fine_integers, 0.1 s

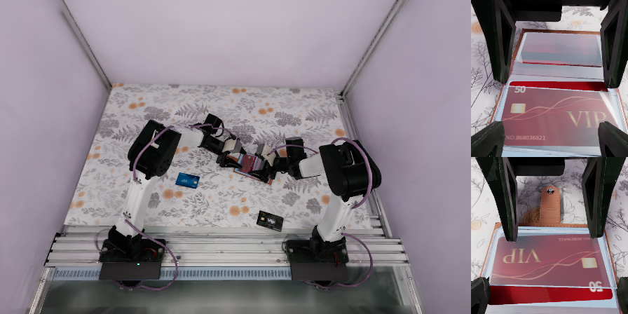R 329 -108 23, 29 81 -52, 94 -33 1, 88. L 349 -55 21, -24 -87 -43, -96 27 -1, 66. Camera -110 4 850, 49 -4 -87, 0 -100 4
32913,-10822,2273,-18980,-13587,-10836,8790,34940,-5482,2113,12781,-16890,8116,6570

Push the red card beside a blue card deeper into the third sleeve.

32753,-10893,2201,-18972,-13575,-10812,8754,34951,-5100,1153,13205,-17080,7867,6522
